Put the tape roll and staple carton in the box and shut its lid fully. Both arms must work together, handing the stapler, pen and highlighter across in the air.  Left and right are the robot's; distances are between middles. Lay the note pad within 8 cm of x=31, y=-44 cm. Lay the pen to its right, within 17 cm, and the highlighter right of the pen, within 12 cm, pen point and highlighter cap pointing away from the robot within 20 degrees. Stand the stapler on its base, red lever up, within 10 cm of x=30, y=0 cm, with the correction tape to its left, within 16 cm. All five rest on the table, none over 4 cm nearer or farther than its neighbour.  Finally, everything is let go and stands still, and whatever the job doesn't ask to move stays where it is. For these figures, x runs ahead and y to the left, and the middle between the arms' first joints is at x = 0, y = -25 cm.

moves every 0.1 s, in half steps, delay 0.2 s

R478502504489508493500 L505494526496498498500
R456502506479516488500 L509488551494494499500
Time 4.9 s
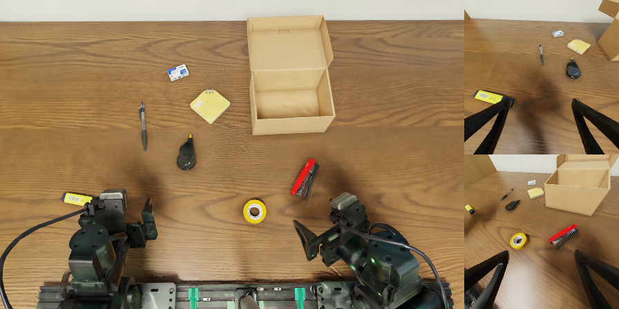C571 R543669278451552570586514550092 L445673284497556583600499505091

R453502515470530485500 L512492563488492499500
R463482532477548486500 L506482566488486499500
R460476540481552492500 L501464574494484499500
R451482537481550494500 L504458582498484498500
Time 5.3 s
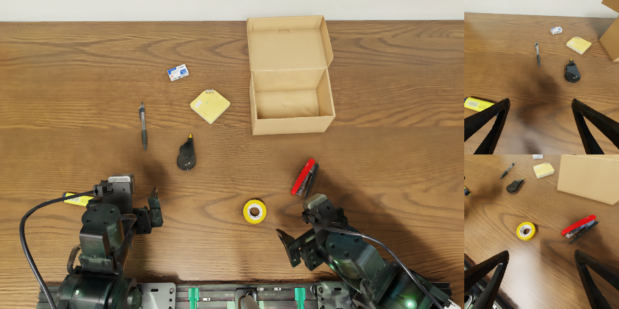C571 R534675275457569558585511551092 L448675291498562579600498504091

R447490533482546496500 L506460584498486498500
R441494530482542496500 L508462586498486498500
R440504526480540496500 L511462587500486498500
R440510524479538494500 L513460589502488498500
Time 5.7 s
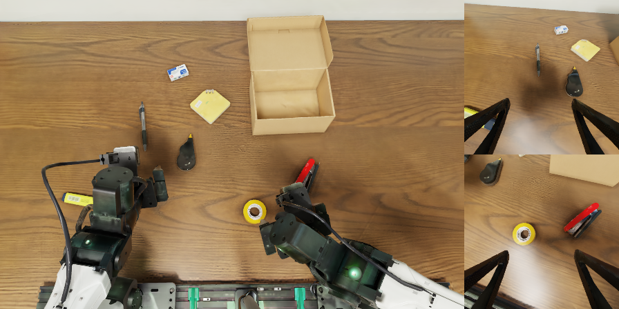C571 R527678278479583552595504532092 L449674303493568573599499511091

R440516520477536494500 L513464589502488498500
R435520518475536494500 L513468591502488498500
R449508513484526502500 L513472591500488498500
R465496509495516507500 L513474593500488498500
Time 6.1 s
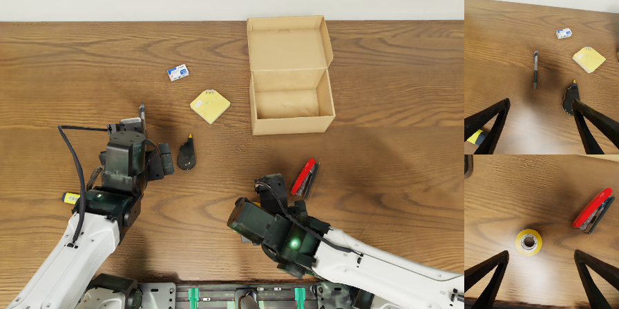C571 R520683280497591541599497515092 L451673315490573568599499516091

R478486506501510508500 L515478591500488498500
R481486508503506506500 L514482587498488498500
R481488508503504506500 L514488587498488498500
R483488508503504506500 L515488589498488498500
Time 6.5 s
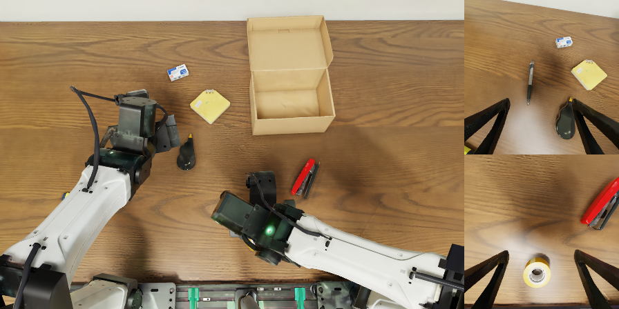C571 R517685281500593536600497508092 L453672329488576564598498521091

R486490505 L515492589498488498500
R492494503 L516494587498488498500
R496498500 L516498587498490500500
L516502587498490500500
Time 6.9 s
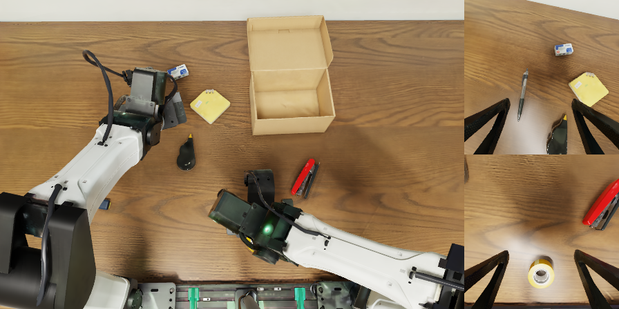C571 R515683281499593536600499506092 L455674341485580558596498526091

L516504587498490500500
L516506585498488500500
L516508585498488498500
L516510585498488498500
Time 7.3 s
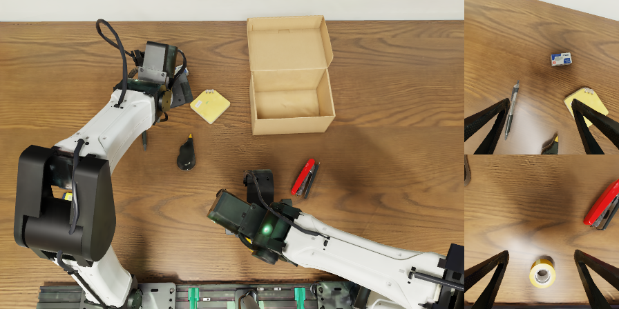C571 R515683281499593536600499506092 L457677354484583553595499531091

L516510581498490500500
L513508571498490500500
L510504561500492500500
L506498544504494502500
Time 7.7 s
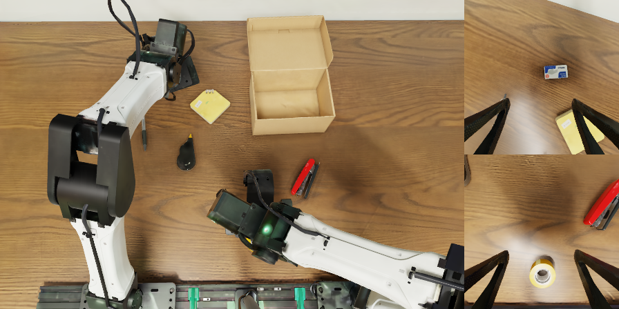C571 R515683281499593536600499506092 L459681365482587547594500535091

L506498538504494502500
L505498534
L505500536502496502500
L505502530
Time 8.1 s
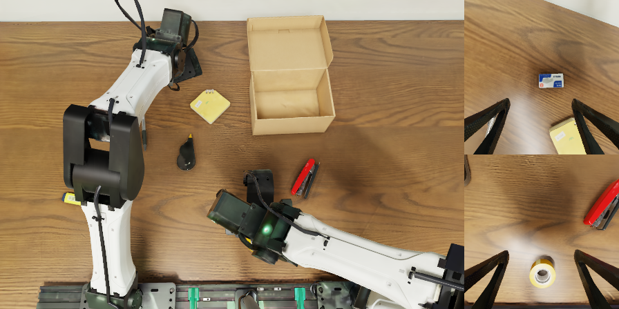C571 R515683281499593536600499506092 L460683371482587545593500538091

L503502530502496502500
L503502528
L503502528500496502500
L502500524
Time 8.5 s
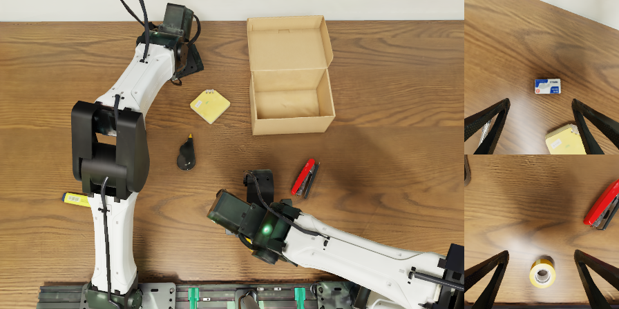C571 R515683281499593536600499506092 L461684374482588544592500539091

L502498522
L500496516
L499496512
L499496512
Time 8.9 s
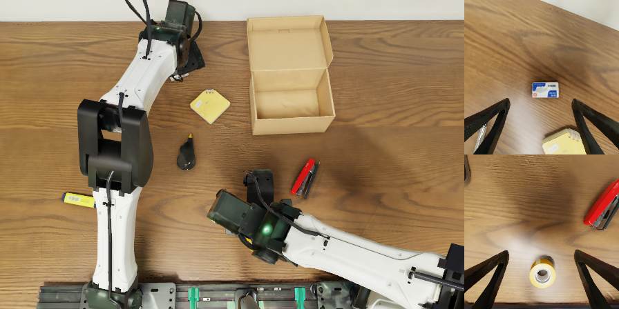C571 R515683281499593536600499506092 L462685376481589542592501540091

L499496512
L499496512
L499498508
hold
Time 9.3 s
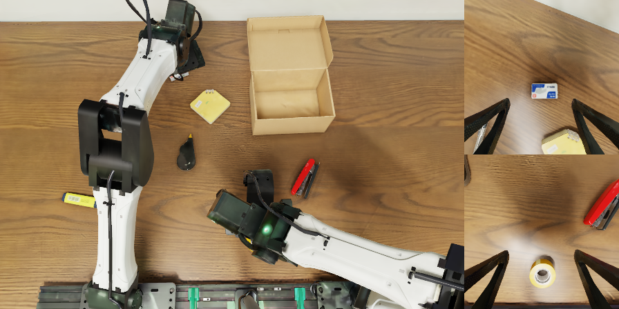C571 R515683281499593536600499506092 L462684377481588543592500540091

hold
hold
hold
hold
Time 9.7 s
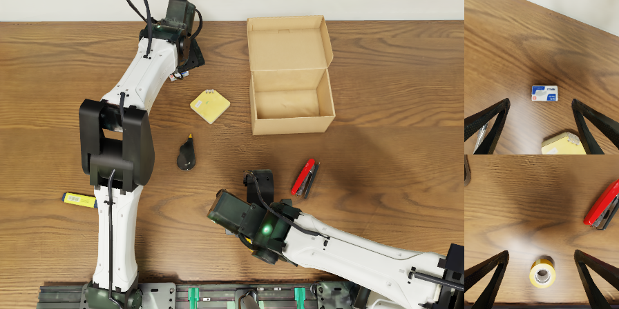C571 R515683281499593536600499506092 L461684378480588543591501540091

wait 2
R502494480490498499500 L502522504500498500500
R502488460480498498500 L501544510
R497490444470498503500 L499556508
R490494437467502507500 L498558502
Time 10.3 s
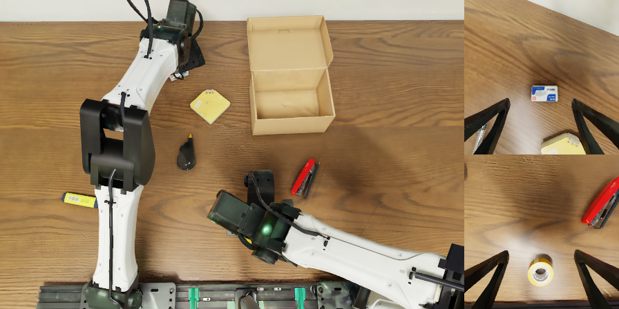C571 R516683280502594534600496506092 L461685378480588543591501541091

R489504431465502509500 L498542496
R487510429463504510500 L495538490
R489508449473504509500 L495534488
R491504467481504508500 L495532488
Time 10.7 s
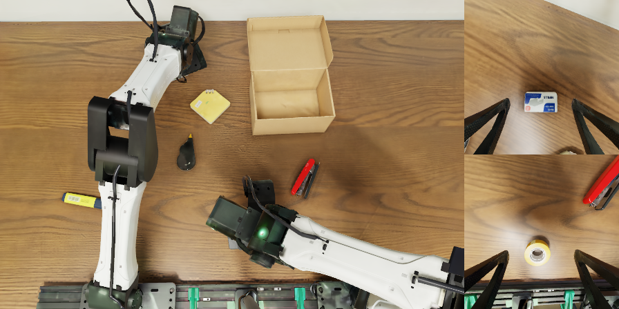C571 R517683271504598520599495508092 L462691381480587545591500541091

R492502481489504507500 L495526488496498500485
R495502486490504505500 L495524488496498500485
R497500488492504505500 L495522488496498500492
R497500490494502505500 L495522488
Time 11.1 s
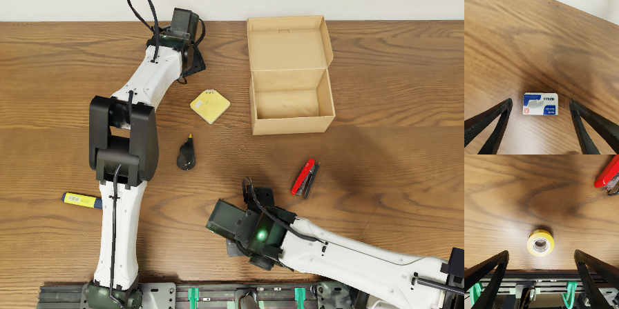C571 R516684267502599513600497508092 L462693381480587545591500541080

R497500492 L495522488
R500500496 L495522488
L495516490496500500485
L497508494496500500485
